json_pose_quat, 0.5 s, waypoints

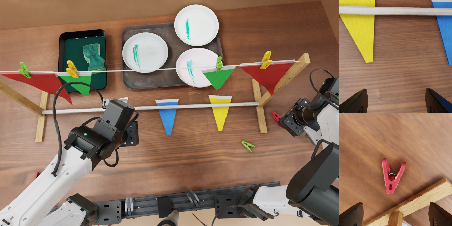R 269 -419 81, 22 -3 -98, -66 74 -17, 58. L 239 118 129, 35 -12 -93, -2 -99 12, 53. Camera 50 -6 853, 32 -2 -95, -5 -100 0
{"right": {"position": [0.269, -0.419, 0.081], "rotation": [0.097, -0.360, 0.926, -0.051], "gripper": 0.058}, "left": {"position": [0.239, 0.118, 0.129], "rotation": [0.061, 0.982, 0.001, 0.180], "gripper": 0.053}}

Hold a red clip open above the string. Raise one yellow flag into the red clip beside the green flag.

{"right": {"position": [0.276, -0.436, 0.073], "rotation": [0.120, -0.275, 0.953, 0.032]}, "left": {"position": [0.252, 0.152, 0.089], "rotation": [-0.011, 0.985, 0.095, 0.140], "gripper": 0.054}}
